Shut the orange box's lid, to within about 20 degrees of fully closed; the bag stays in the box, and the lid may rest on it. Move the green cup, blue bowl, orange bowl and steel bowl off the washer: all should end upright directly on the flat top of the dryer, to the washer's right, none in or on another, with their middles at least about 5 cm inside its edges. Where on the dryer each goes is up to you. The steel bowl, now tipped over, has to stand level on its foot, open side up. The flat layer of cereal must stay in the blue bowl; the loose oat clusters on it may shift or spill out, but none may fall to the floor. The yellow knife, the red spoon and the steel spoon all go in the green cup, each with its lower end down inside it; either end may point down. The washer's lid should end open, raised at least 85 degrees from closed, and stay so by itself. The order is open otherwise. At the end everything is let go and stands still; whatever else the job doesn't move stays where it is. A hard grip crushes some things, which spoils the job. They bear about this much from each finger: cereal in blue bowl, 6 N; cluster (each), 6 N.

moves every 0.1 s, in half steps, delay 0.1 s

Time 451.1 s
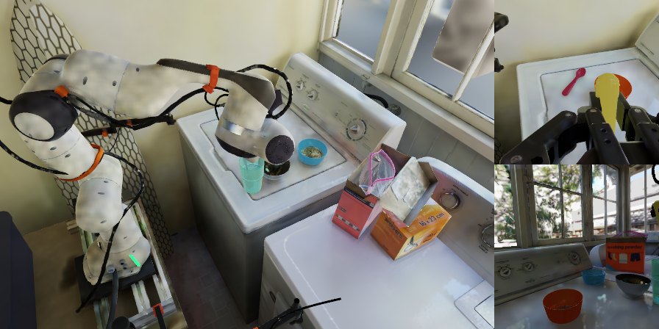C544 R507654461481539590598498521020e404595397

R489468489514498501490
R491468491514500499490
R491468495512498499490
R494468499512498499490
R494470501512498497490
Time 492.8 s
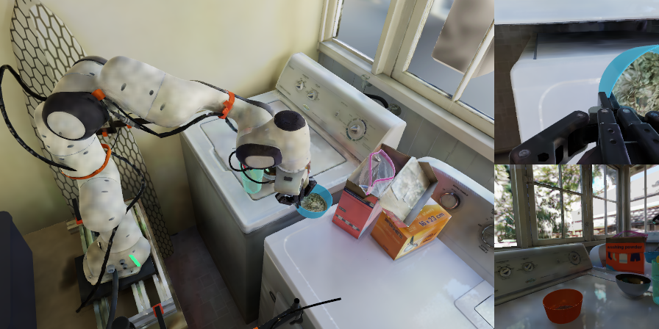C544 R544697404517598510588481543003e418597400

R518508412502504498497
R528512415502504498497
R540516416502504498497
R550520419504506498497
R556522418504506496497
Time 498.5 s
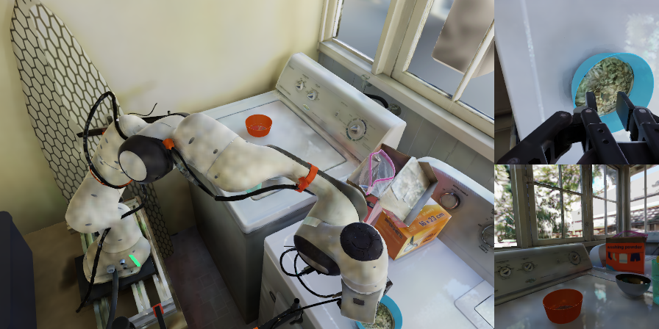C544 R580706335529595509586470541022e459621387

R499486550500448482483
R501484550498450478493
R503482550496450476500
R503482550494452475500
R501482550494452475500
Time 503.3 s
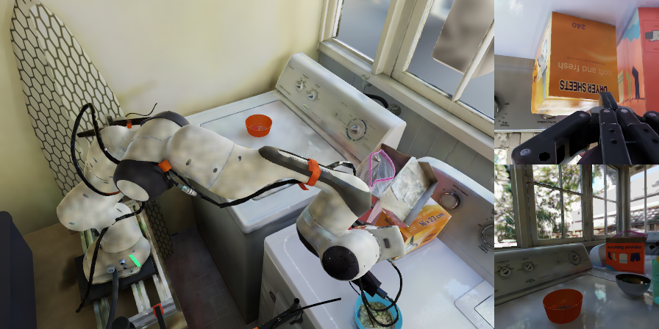C544 R601694382557557560428499569000e456622380

R545494532
R546488524
R541478504
R535468489496502504500
R532456477496502504500
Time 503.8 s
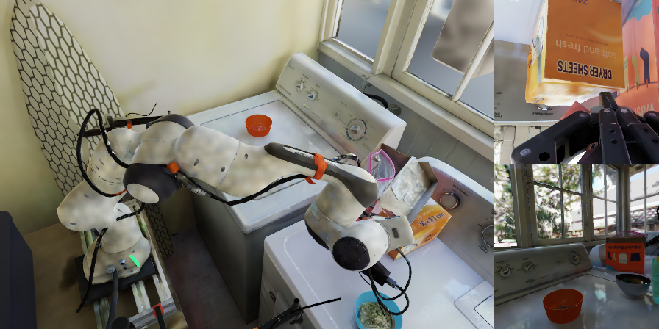C544 R607690387557555561427500568000e459624381

R530448473497502506500
R524442474495502507500
R520438476495502507500
R511436485495502507500
R505436493495502509500
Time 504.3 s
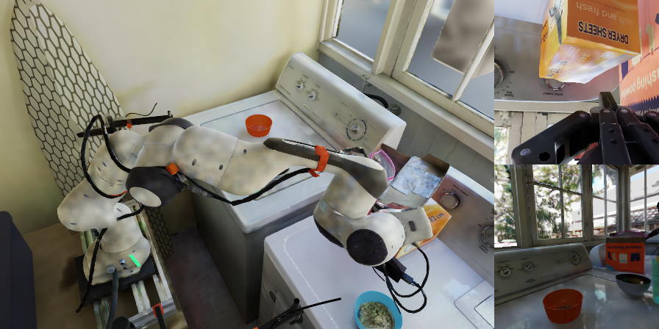C544 R611678384558554561427501568000e460626380

R494438503495502509500
R485438508495502509500
R473440517493502509500
R462440526493502509500
R453448535493502509500
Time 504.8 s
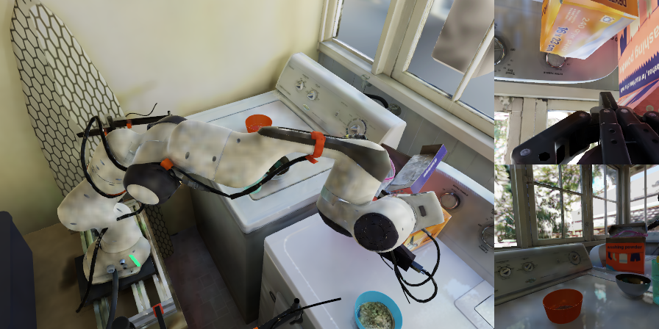C544 R611665385558553562427500568000e459624381

R442458540491502511500
R432472547491504511500
R424482550489504513500
R420494550487506515500
R420504550485506515500
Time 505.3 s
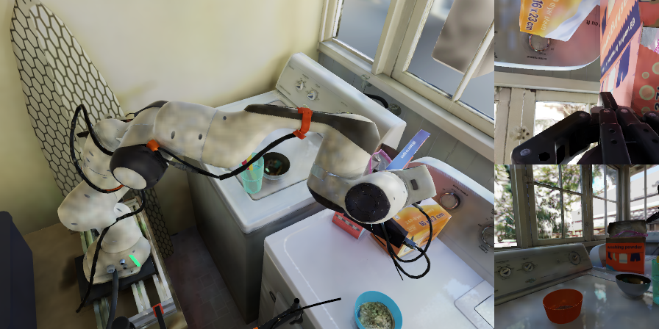C544 R604656393556555563425500566000e452616385

R420514548483508516500
R422522546483508514500
R426534543483510514500
R428542541483510512500
R433548539483510512500
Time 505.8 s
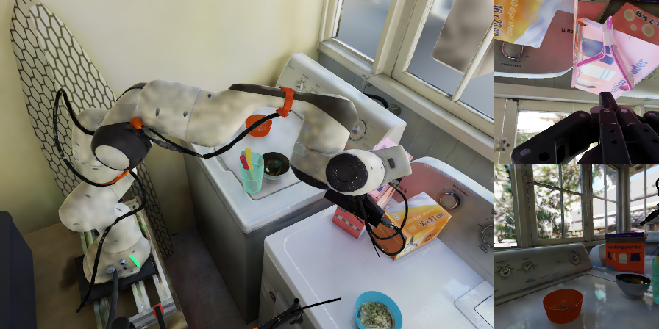C544 R594657404552560561425499566000e443608390

R439550536483508512500
R454538521485508510500
R462534518487508509500
R467532513487510507500
R471528511487510507500
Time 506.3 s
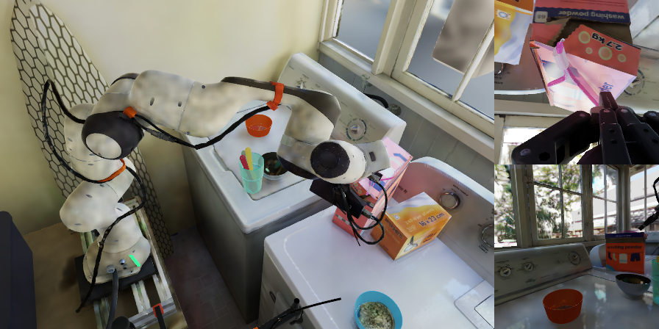C544 R586664412549566558425498566000e438605394

R478528506487508507500
R486526499488508505500
R491524493488508505500
R491524493488508505500
R493528493488508505500
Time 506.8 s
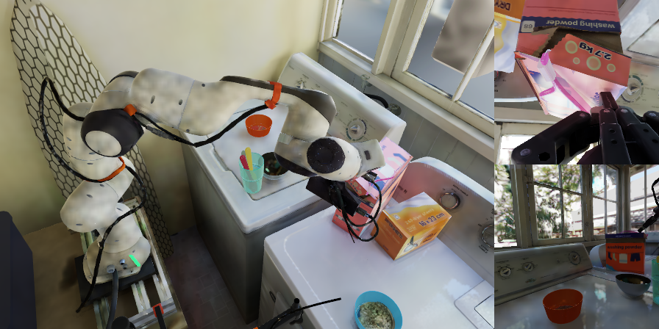C544 R585667414548567556425498566000e437604395

R495534492489506507500
R495538492489506507500
R497542492489506507500
R497542492489506507500
R497540492491506507500
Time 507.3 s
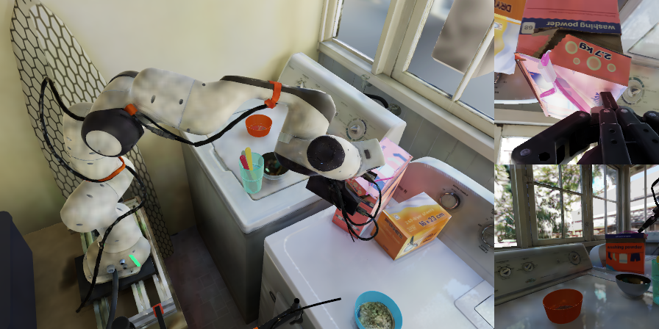C544 R585667414548568555426499567000e437604395

R497540492491506507500
R497540492491506507500
R497540492491506507500
R497540492491506507500
R497536492492504505500
R497526492494504503500
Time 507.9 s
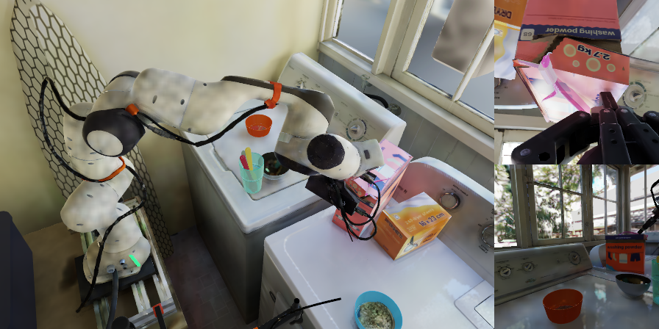C544 R585669414548570553426499568000e438604396

R497518490
R497512490
R497510490
R497508490
R497508490
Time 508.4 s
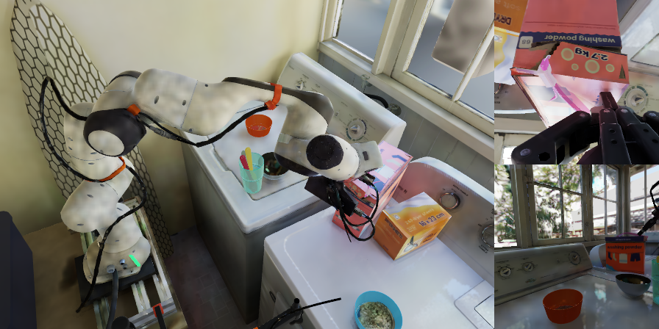C544 R585671414548571552427499568000e437604396

R497508490
R497508490
R497508490
R497508490
R497508490
R497508490
R497508490
R495484486
R490462483
R476442496496502504532
R463422514497504508532
R450424543499504512529
R442430566499506514519
R437446578500508516510
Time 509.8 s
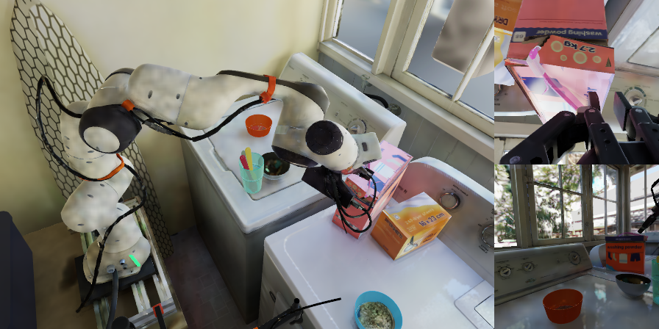C544 R582667417545575549429498570027e435603397

R434460583500508518500
R432470581500508518500
R431474577500508518500
R431478575500510518500
R431482575498510518500
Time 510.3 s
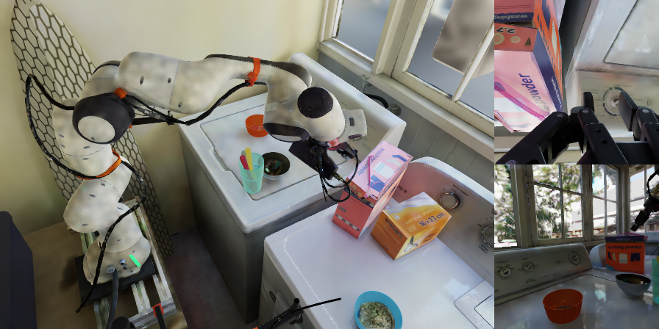C544 R574665433539580546433491573032e429601401

R431486575498510516500
R431490575498510516500
R433494573498512516500
R434498569498512516500
R436500568496512517500
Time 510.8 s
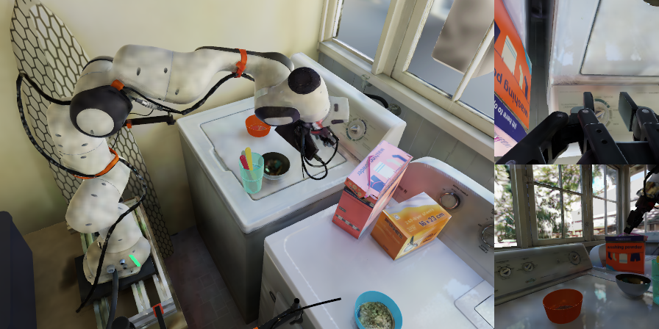C544 R564668449532585542438485577032e425599405

R440502568495512515500
R440502568495512515500
R442504568497514514500
R442504566497514514500
R444504566495514515500
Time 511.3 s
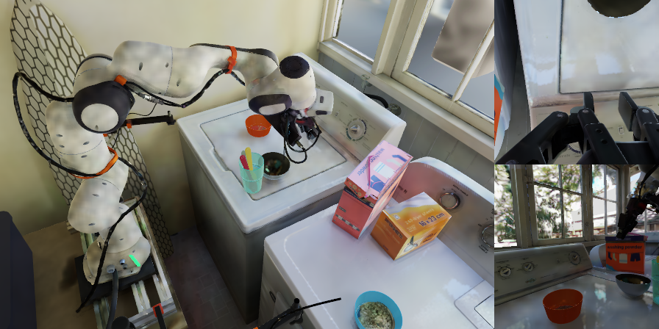C544 R554674464524589538445480581032e424599407

R446502566495514515500
R446504568495512515500
R448506569496512517500
R450510569496512517500
R454516569496514518500
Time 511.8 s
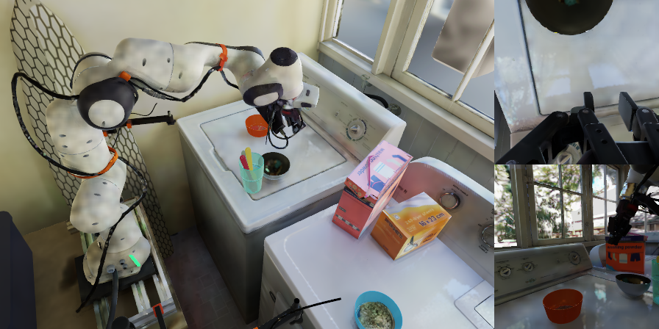C544 R544679478518593533453478586032e423599410

R456518569496514518500
R458520568496512518500
R460520568496512517500
R464522568496512517500
R467522570496514517500
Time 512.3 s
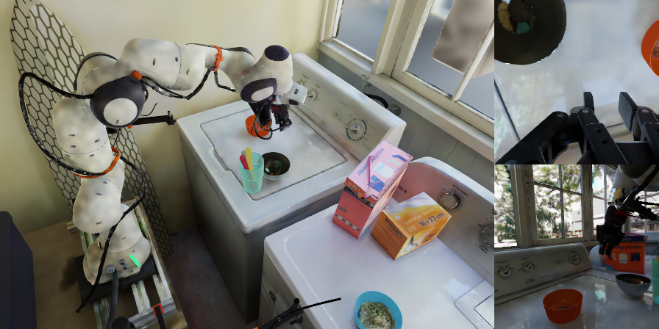C544 R535687492511595529461477589032e427600413

R468526567496514517500
R468528567494514519500
R470530567494514519500
R472530567494514517500
R485514548495510513500
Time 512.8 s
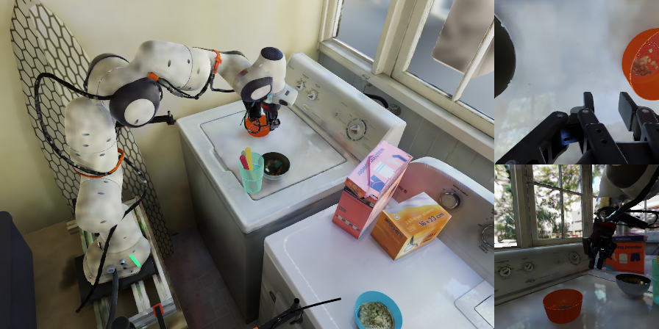C544 R526697504503597524470478593032e432603417

R488510541495510513500
R490504537495510511500
R489504535497508510500
R493498531497506508500
R496498522497506508500
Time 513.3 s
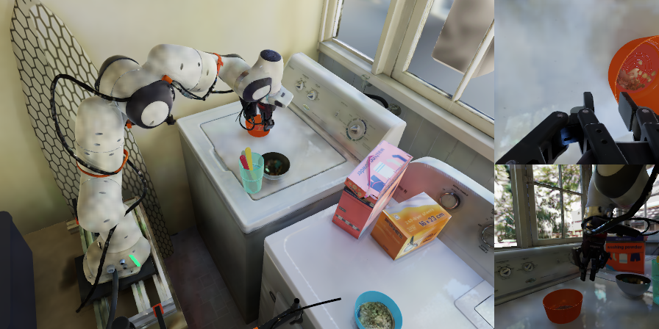C544 R522705512498598522476479595032e437607421

R500496518499506506500
R501494514498506504500
R501494512
R503492512
R503492514500504502500
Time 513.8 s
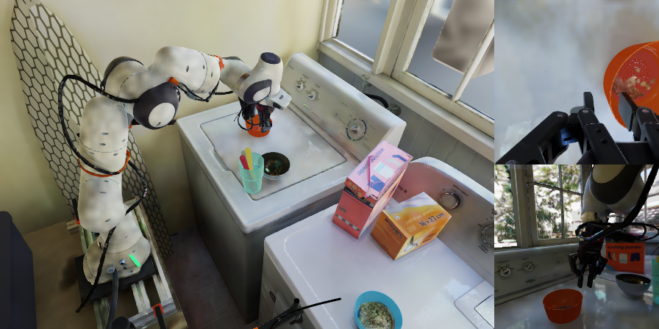C544 R520709515496598520478479595032e440608422

R507490513
R509488513
R511486511
R511482511
R513478509
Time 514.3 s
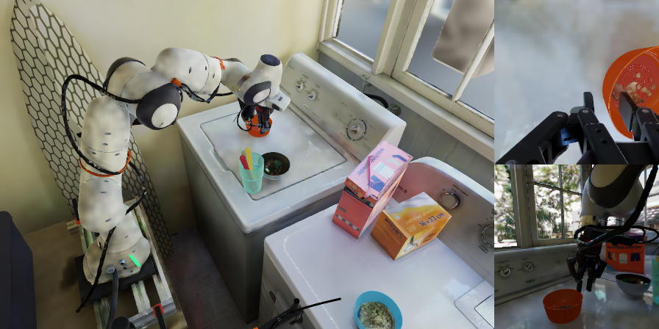C544 R519711516495598520478479595032e441609423

R513476509
R513476509
R513476507
R511480505
R506486501
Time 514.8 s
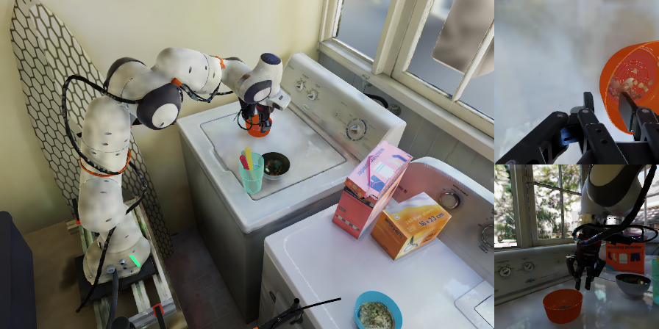C544 R520709517496598521479479595032e441609423

R502494500
R498498496
R496500496
R496502496
R498500496
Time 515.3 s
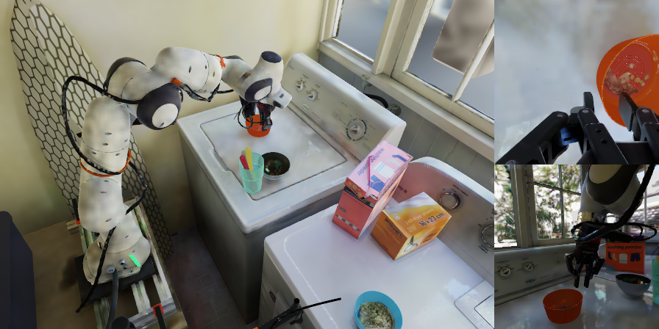C544 R521708517496598521480478595032e441609423

hold
hold
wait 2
R498508500
R498516502
R495532507502500502500
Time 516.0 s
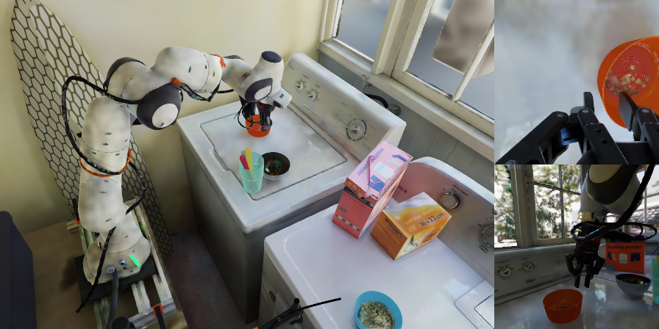C544 R521708517495598521480479596032e441610423

R493546511
R493554513
R497554514
R499546512
R501536510
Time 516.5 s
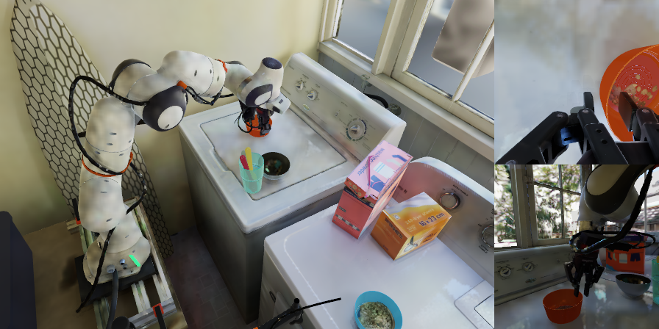C544 R519715518493598520480479596032e444611425

R501522508506502497468
R503514506504502496468
R502508504504502496471
R500504502504502496481
R500504502504502496491
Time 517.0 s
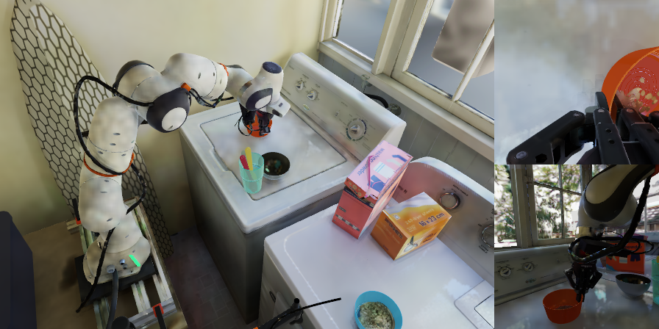C544 R519719519493598521480478595006e445613425

R500506500
R498482498
R496458496
R497422472500506500497
R499390448500512500497
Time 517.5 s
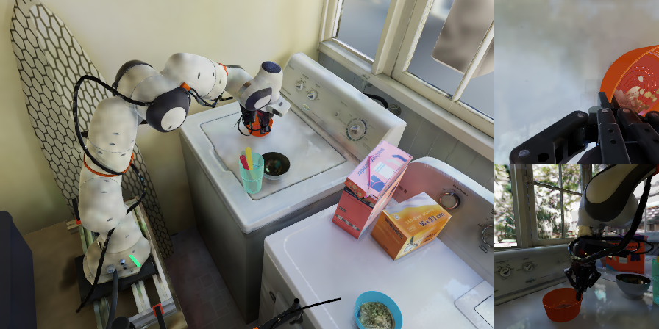C544 R520717520495597522480477595003e444612425

R497386426498516502497
R494396414498518504497
R486424423499516506497
R480446436499514506497
R478466456501510506497
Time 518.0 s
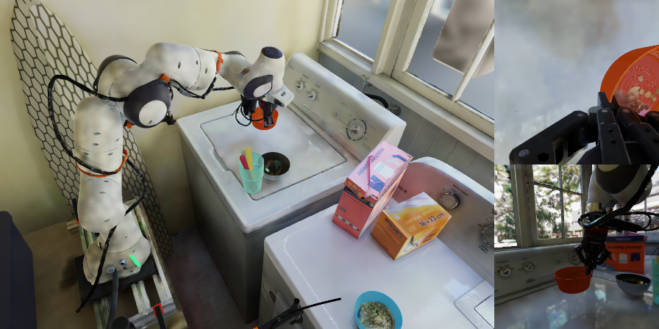C544 R523700509499598521488479597003e436606420

R477476470501506508497
R478484482503504508497
R481486490503502508497
R483488494503502506497
R483488496503500506497
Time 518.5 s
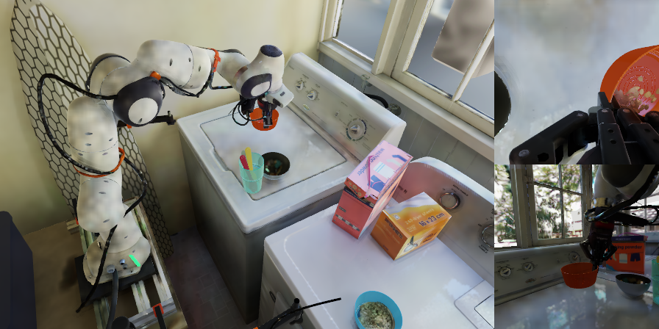C544 R523698505500598520492480598003e432604418

R483488496503500506497
R483488496503500506497
R485488495
R489490495
R494496499
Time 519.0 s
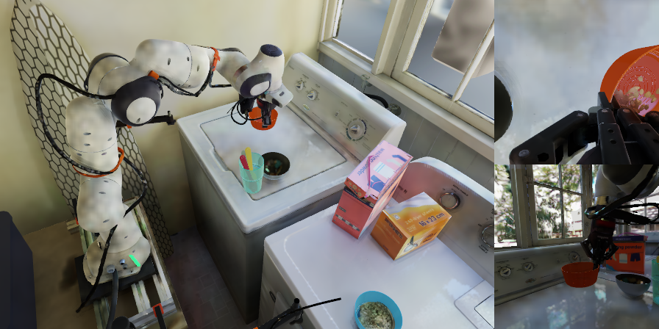C544 R521697504498598521493479598003e432603418

hold
hold
hold
hold
R502500504
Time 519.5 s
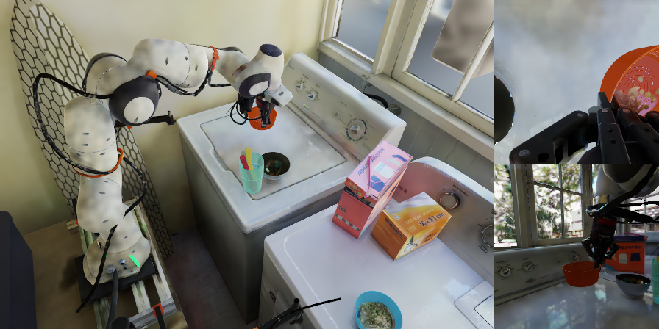C544 R520696504497598521492479597003e431603417

R504500502
R504500502
R504500502
R502500504
R502500504
R502500504
R502500504
R502500504
R508486477500506500497
R511474451500512500497
R515466424498518500497
R513460404498520500497
R510466395496522500497
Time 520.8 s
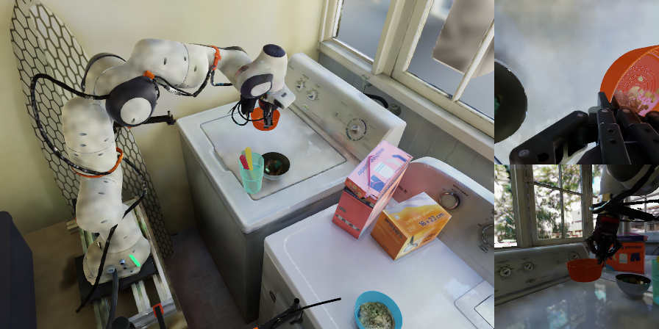C544 R523694499498598522497478598003e430602416

R506474393496522498497
R504486393496520498497
R504494393498520498497
R506498393498520500497
R508500393498520500497
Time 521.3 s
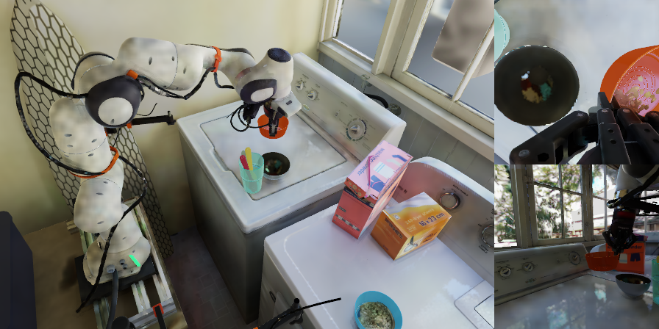C544 R528690481500598521510479597003e424599412

R510500395498520498497
R510500397498520498497
R510500399500520498497
R512500400500520498497
R512500400500520496497
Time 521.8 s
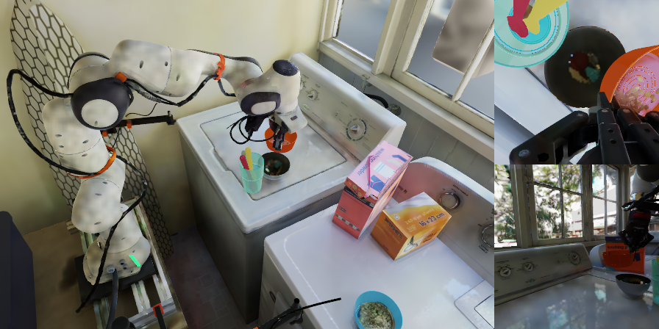C544 R532691462502598520523480595003e421598409

R514500400500520496497
R515500402500518496497
R517498402500518496497
R519500404500520496497
R519500404500520496497
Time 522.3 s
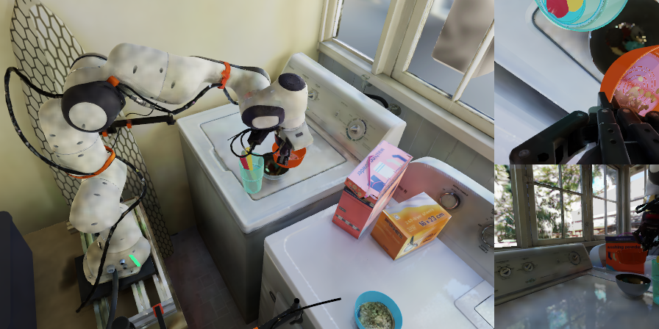C544 R537691444504598519534481592003e420598406

R519500404499520494497
R519500404499520494497
R519502404499520494497
R519502404498520496497
R521502404498520496497
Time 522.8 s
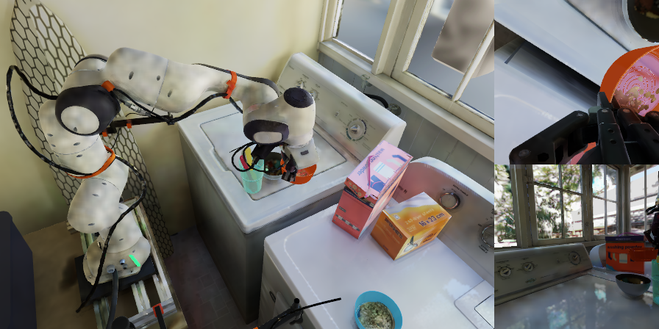C544 R541692426507598518545480587003e420598404

R523502403498518496497
R527504403498518496497
R531504403498518496497
R535504402498520496497
R539504402498520496497
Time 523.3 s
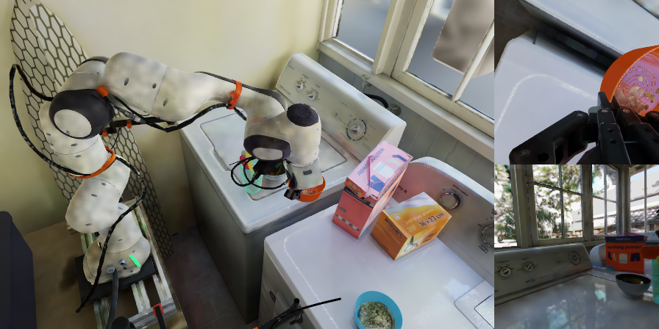C544 R544692409510598517555480581003e421598401

R539504402498520496497
R541506404498520498497
R541506404496520498497
R543508403496520498497
R549512407496522498497
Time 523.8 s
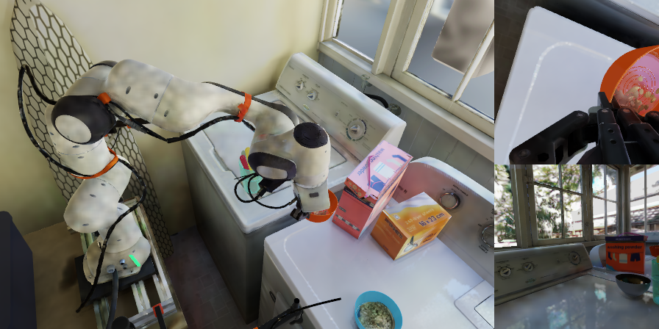C544 R549692391512598516564480574003e425599398

R555516408498522498497
R566524415498524498497
R575532422498526498497
R584540436498526498497
R589546445500526498497
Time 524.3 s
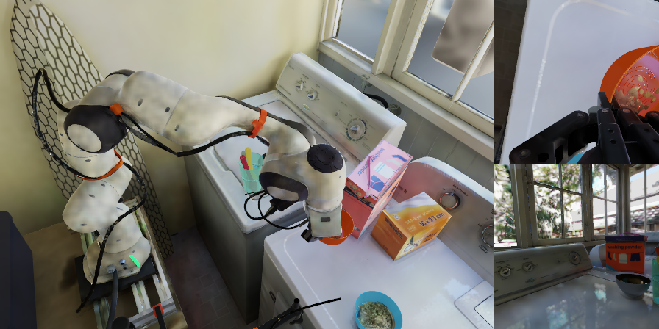C544 R557696375515598514573480566003e434603394

R594550455500526498497
R599552460500524496497
R601552464500524496497
R601552468500524496497
R597552468500524496497
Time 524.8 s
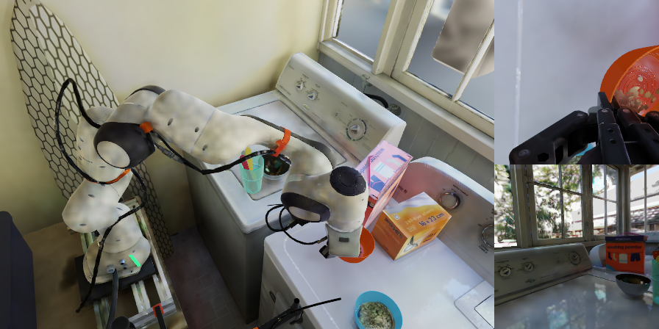C544 R571705369517598513580479555003e447611391

R590548471498522498497
R576538475498518498497
R560536480498514498497
R547534485498510498497
R535530489498510498497
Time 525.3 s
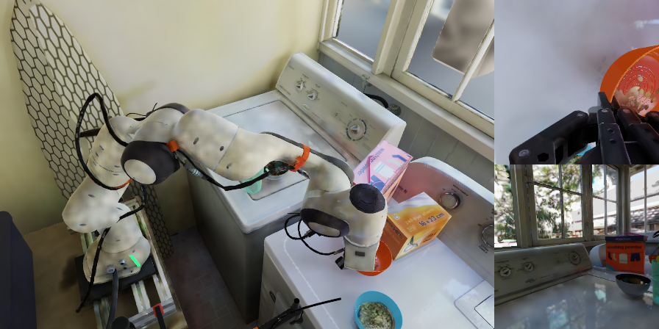C544 R582714365518598512585478548003e458620389

R529526489498508496497
R525522492496508496497
R519514492496506496497
R515512492496506498497
R514514495496506498497
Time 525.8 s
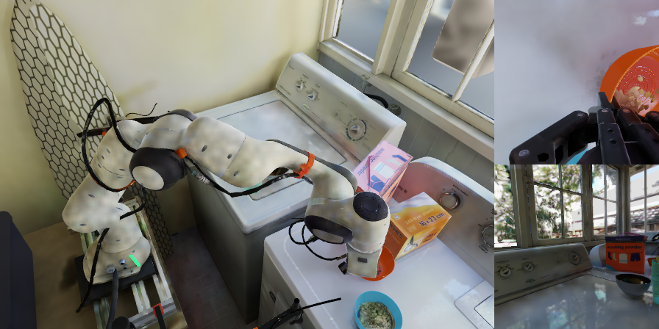C544 R585719365519598512586478546003e461624388

R514516495496506498497
R514518495496504496497
R514512495496504496497
R512508497498504496497
R510502497
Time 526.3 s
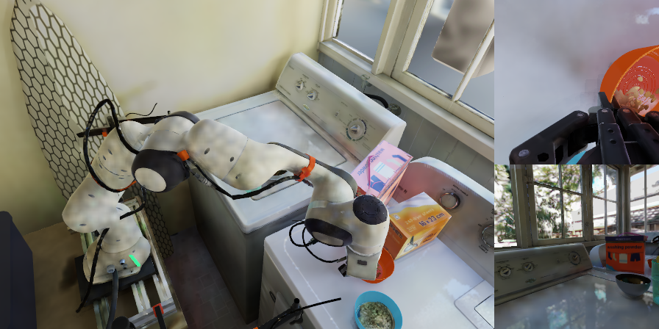C544 R585721364519598512586478546003e462625388

R510502497
R510502497
R510502495
R508502497
R504502498
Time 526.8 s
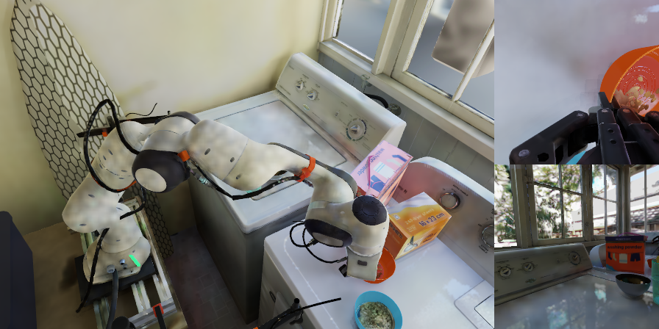C544 R586721364520597512586477545003e462625388

hold
hold
hold
hold
hold
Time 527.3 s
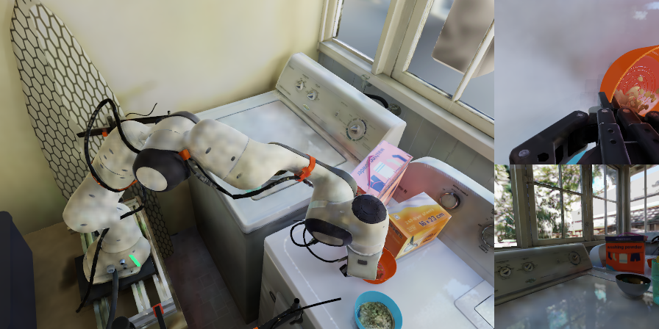C544 R587721364520597511587477544003e462625388

hold
R500502500500500502527
R498500500500500502527
R498500500500500502525
R500496500500500500515
R496470498500500500506
